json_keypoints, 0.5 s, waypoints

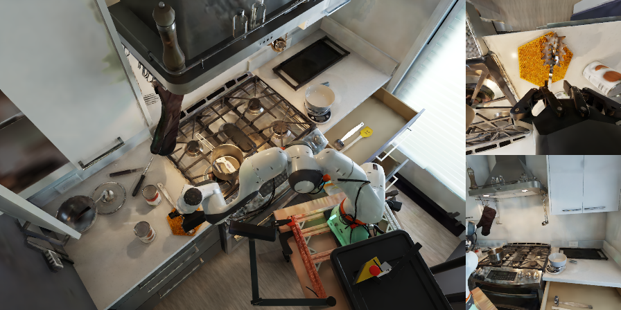R 216 771 90, 21 25 -94, -35 92 16, 45. Camera -319 645 1517, 48 -12 -87, -25 -97 0
{"arm": {"points": [190.6, 741.0, 203.6, 227.5, 741.1, 85.0, 204.8, 800.6, 95.6]}}

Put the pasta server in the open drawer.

{"arm": {"points": [198.2, 742.5, 207.1, 238.8, 740.2, 89.7, 217.3, 800.1, 98.7]}}
